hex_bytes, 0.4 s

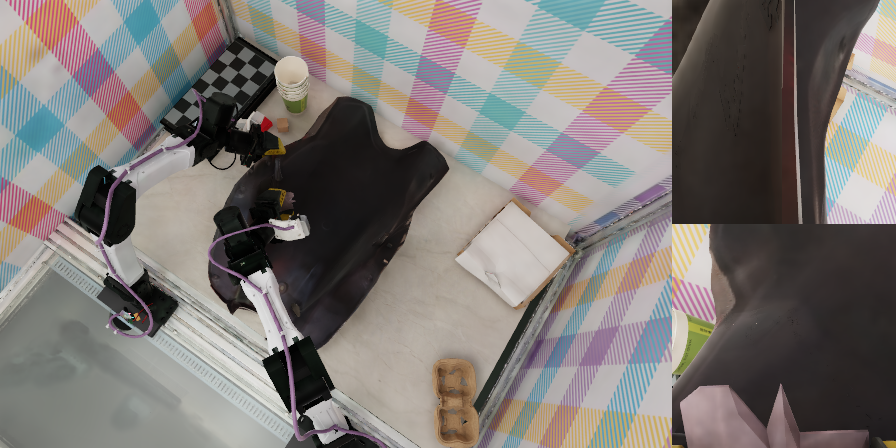R -118 1098 387, 44 43 79, 26 77 -58, 49. L -136 1119 527, 89 46 -4, 44 -83 33, 9. Camera 1293, 0 96 29, 100 0 0

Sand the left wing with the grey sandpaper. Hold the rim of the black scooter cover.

776BC498D62F83C6ECED18148057F67F28237F7FFF
